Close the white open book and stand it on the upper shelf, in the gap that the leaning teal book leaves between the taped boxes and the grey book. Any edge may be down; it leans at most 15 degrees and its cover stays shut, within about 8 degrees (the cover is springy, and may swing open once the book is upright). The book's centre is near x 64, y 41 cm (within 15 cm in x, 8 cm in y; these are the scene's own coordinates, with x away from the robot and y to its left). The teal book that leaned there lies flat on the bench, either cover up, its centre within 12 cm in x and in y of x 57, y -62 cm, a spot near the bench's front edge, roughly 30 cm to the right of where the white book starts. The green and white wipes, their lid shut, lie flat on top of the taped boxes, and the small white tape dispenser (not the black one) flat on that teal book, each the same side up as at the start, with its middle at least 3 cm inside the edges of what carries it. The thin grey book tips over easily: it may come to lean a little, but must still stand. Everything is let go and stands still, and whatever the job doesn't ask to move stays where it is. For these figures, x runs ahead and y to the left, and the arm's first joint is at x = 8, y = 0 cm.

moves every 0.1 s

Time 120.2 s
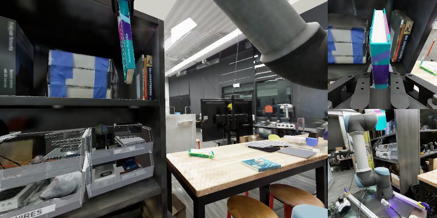C499 R473435324475544587594490532022

hold
hold
hold
R499501503
R494503509
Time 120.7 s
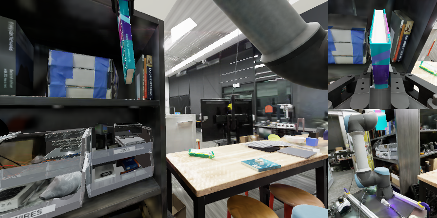C499 R473435325475543587594490532022

R487506520499500499490
R479510533
R472513546498501498490
R468515558
R467516567
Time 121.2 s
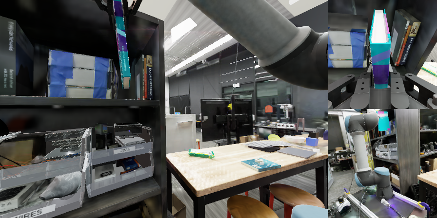C499 R467438335476545586594489532022

R468516573500500498490
R472515574
R477513570502499499490
R483510561
R489507547502499499490
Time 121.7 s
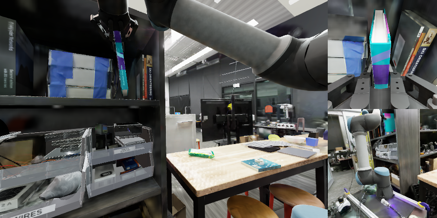C499 R459442356477544587594488532022

R494504531
R497502518
R499501509
R499501504
hold
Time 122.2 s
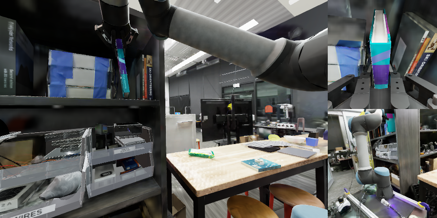C499 R457443362477544587594487532022

hold
hold
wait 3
R499501498
R498501499
R498502499
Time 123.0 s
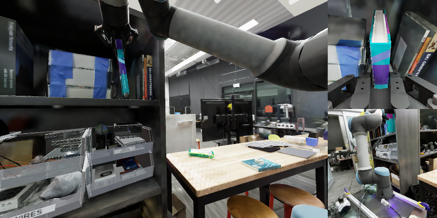C499 R457443362476544587594487532022

R497502499
R497503499501500499490
R496503499
R496503500
R496504500
R495505500
R495505500
R494506500
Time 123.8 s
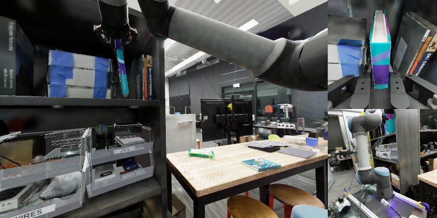C499 R457444361476543587594487532022

R494506500501500498490
R494506500
R494506500
R494505500
R494506500
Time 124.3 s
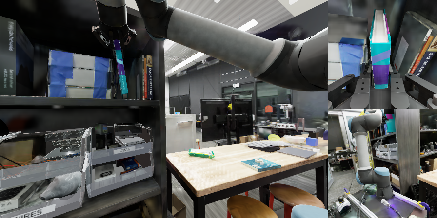C499 R456444361477543587594486532022

R495505500
R495505500
R496505500
R496505500500500498490
R496505500
